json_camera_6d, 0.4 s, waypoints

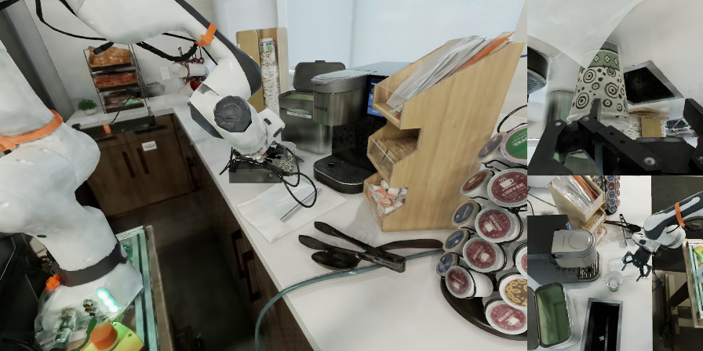R 5 -51 805, 19 18 97, -98 0 20, 88. Camera 762, -10 -87 -49
{"arm": {"position": [0.005, -0.051, 0.805], "rotation": [-0.039, 0.984, -0.172, -0.981, -0.005, 0.195], "gripper": 0.088}}

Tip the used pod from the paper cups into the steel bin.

{"arm": {"position": [0.039, -0.033, 0.809], "rotation": [-0.024, 0.997, -0.067, -0.979, -0.010, 0.204], "gripper": 0.087}}
